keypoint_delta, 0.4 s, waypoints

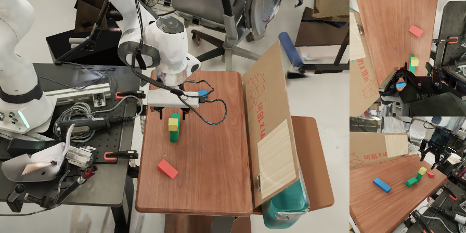R -8 956 810, 1 100 -2, -100 1 5, 66. Camera 1080, 0 76 65, 100 0 0

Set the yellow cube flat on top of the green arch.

R503544501496501506496499505
